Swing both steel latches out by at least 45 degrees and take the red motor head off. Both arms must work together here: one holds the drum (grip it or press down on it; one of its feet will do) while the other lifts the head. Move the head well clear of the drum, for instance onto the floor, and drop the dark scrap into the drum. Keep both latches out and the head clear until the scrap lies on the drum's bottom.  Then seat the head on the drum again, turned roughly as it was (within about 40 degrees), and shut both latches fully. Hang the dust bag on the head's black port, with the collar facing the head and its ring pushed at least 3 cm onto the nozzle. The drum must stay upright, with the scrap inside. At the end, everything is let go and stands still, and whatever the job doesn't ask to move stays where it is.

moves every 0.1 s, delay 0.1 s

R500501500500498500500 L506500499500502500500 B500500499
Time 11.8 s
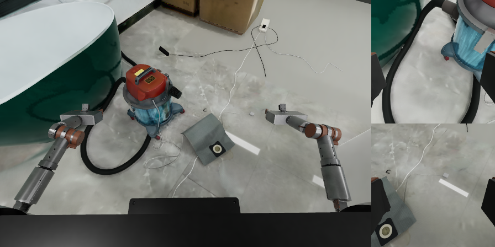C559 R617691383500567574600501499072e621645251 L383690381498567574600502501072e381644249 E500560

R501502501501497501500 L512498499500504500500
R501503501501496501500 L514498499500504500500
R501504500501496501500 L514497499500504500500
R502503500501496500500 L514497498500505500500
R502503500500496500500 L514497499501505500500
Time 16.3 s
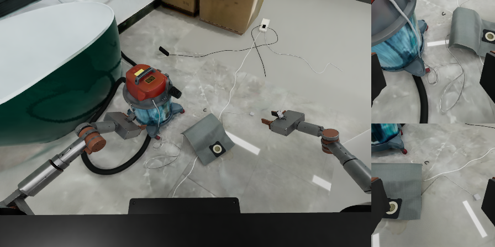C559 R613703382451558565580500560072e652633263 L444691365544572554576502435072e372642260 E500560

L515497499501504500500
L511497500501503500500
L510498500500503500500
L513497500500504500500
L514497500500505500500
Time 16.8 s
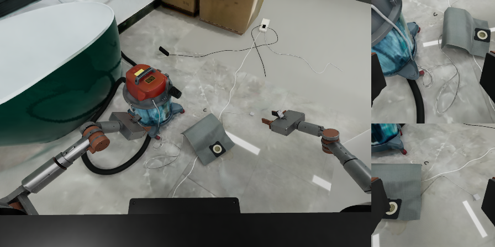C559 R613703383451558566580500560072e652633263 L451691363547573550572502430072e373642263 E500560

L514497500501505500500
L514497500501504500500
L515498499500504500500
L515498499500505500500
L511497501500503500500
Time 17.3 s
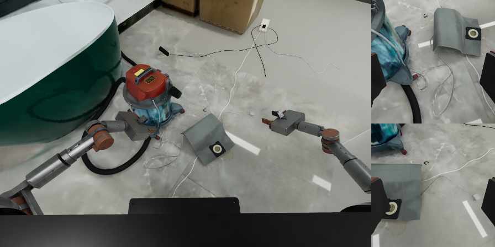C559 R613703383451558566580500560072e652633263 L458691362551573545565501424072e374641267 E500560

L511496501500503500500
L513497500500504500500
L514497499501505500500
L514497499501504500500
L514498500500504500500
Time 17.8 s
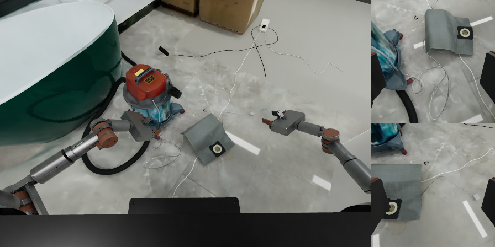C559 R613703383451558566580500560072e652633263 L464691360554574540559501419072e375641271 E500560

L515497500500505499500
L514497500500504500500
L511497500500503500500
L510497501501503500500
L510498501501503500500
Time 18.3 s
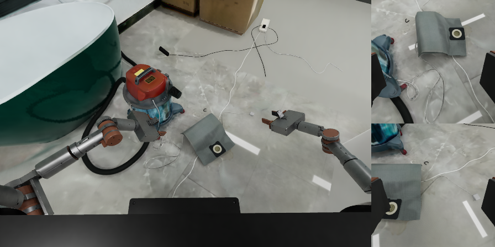C559 R613703383451558566580500560072e652633263 L471691358557574535553500415072e377640275 E500560

L510497501500503500500
L509497501
L508497502501502500500
L507497501
L506497501500502500500
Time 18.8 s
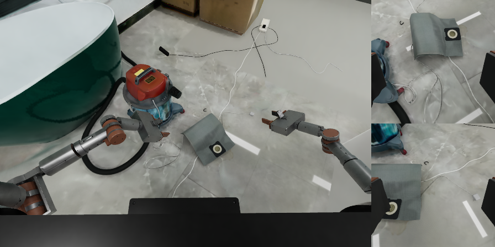C559 R613703383451558566580500560072e652633263 L475691357558574532549500413072e379639278 E500560

L506497502
L505497503501502499500
L505498502
L505497502
L504497502500501500500
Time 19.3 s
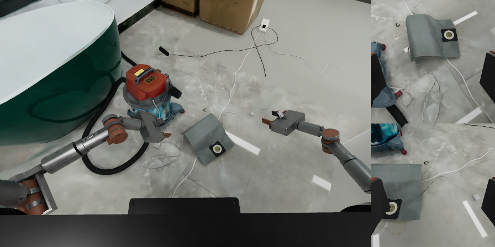C559 R613703383451558566580500560072e652633263 L478692356560574530546499411072e379639279 E500560

L504497502
L503497503
L503498502501501500500
L504497502
L504497503
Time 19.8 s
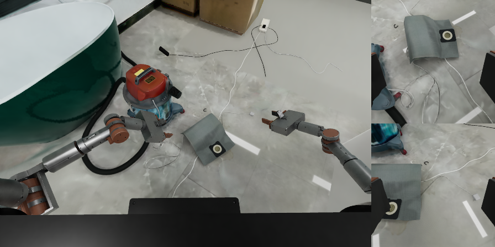C559 R613703383451558566580500560072e652633263 L480691356560574529544499410072e380639281 E500560

L504497503500501500500
L503497502
L503497503
L504498502501501500500
L504498502
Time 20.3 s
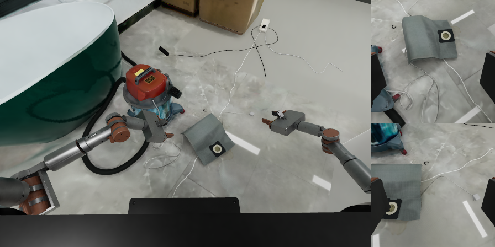C559 R613703383451558566580500560072e652633263 L481691356561575528543499410072e381638282 E500560

L502497503
L501497503
L501497503
L501497503
L501497503
L500498502
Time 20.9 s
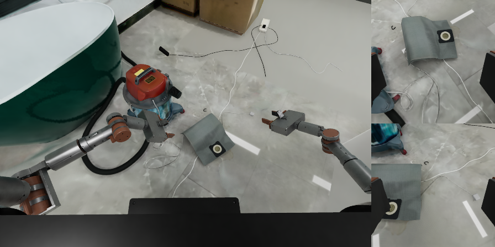C559 R613703383451558566580500560072e652633263 L482691356561575528542499409072e381638282 E500560

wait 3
B504502504
B509504507
B513505511
B517507512
B518508514
B518508515
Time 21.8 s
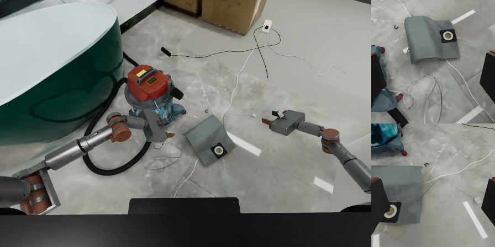C560 R612704380451558565580500560072e652634260 L481692353561575528542500409072e381639278 E500560

B518508515
B518508515
B518508515
B518508515
B518508515
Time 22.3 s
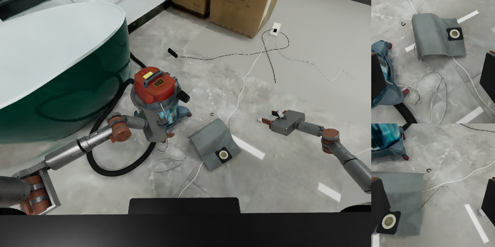C560 R610703381451558566580500560072e649633261 L479691354561575528542500409072e379638280 E500560

B518508515
B518508515
B518508514
B518508514
B518508515
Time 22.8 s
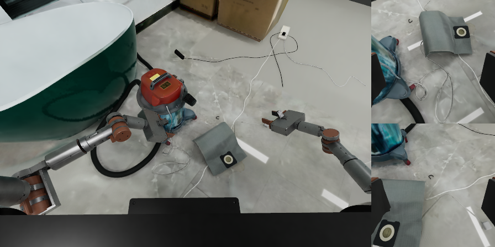C560 R612703381451558566580500560072e651633261 L481691355561575528542500409072e380638281 E500560

B518508515
B518508515
B518508515
B518508515
B518508515
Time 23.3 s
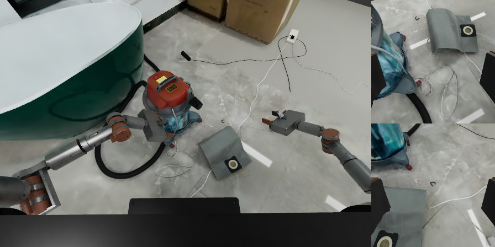C560 R615704382451558566580500560072e653634261 L483692355561575528542500409072e383639282 E500560

B518508515
B518508515
B518508515
B518508515
B518508515
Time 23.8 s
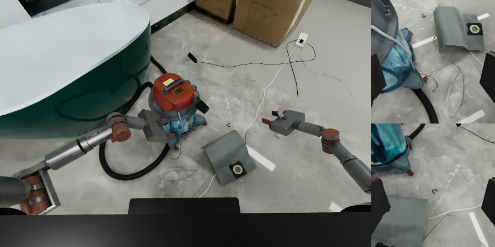C559 R611702382451558566580500560072e649632262 L480690356561575528542500409072e379637282 E500560

B518508514
B518508514
B518508515
B518508515
B518508515
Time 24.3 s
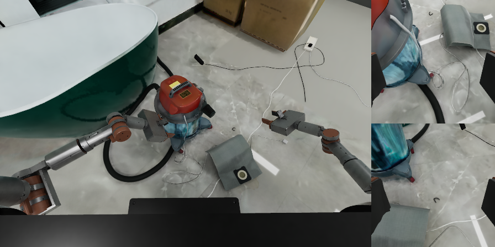C560 R611703385451558566580500560072e649633265 L479691358561575528542500409072e379639284 E500560

B518508515
B518508515
B518508515
B518508515
B518508515
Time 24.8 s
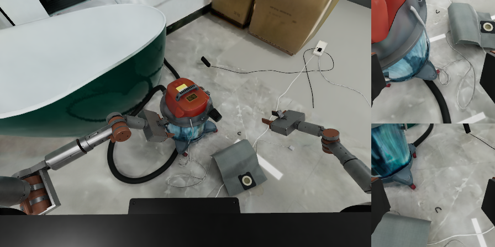C559 R614703382451558566580500559072e652633262 L482691356561575527542500409072e382639283 E500560

B518508515
B518508515
B518508515
B518508515
B518508515
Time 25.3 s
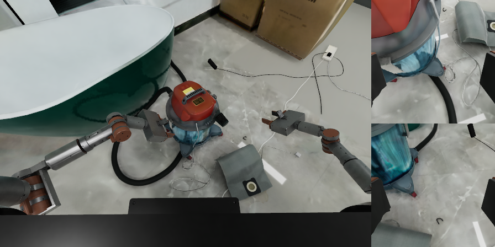C560 R611704377451558566580500560072e650634257 L480692351561575528542500409072e379640277 E500560

B518507514
B518507514
B518507515
B518508515
B518508515
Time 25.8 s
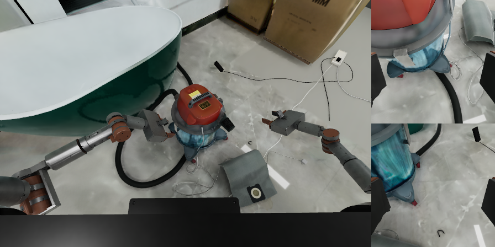C560 R611703380452558566581500559072e649633259 L480691354561575527541500409072e379638281 E500560

B518508515
B518508515
B518508515
B518508515
B518508515
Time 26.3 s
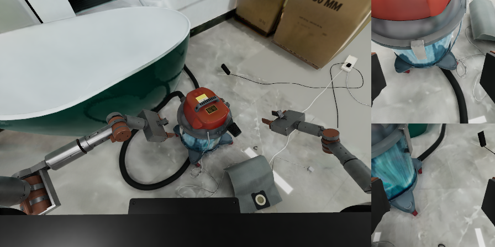C560 R613702382451558566580500560072e651632262 L481690356561575528542500409072e381638282 E500560

B518508515
B518507514
B518507514
B518507515
B518508515
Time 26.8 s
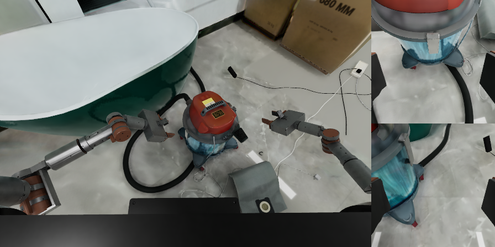C560 R612706380452558566580500559072e650636260 L481694354561575527542500409072e380641281 E500560

B519508515
B514506511
B510504507
B505502504
hold
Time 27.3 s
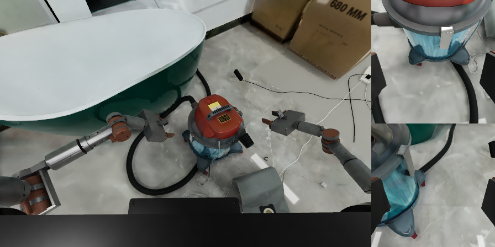C560 R614703376452558566581500559072e651634256 L483692351561575527541500409072e381639278 E500560

hold
hold
hold
R497504502500499501500 L505504500500500500483
R494508505 L509508500500500500483
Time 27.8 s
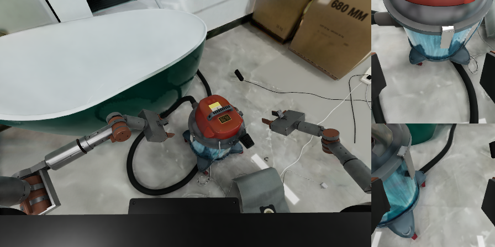C560 R614704376452558566581500559072e651634256 L483692351561575527541500409067e382639278 E500560

R493509506500499502500 L511510500500500500494
R493509506500499503500 L511510500
R493510506 L511509500
R493509506500499502500 L511509500
R493509506 L511509501
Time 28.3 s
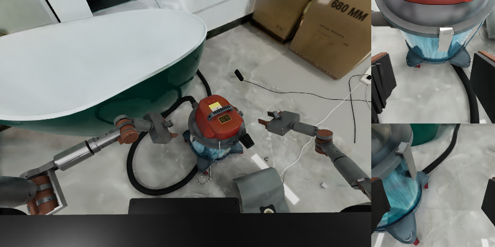C560 R611709378448556565579503561072e644636261 L488697351561575527541500409056e387640278 E500560

R493509507501499502500 L511509501500499500500
R492510506501499503500 L511509500
R493509507 L511509500
R493509507500499502500 L510509500
R493509506500498502500 L511509500
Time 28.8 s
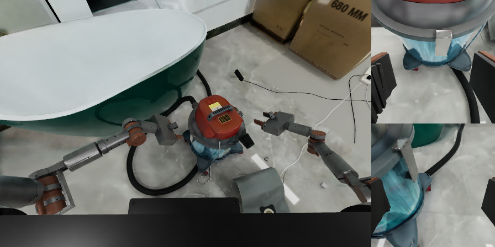C560 R608715381445554564578505563072e637637268 L494702351561575528542500409056e393640278 E500560

R493508507500499502500 L511509500
R493508507500499502500 L511509501
R492509507500499503500 L511509501500499500500
R493509507 L511509500
R493508507500500502500 L511509500
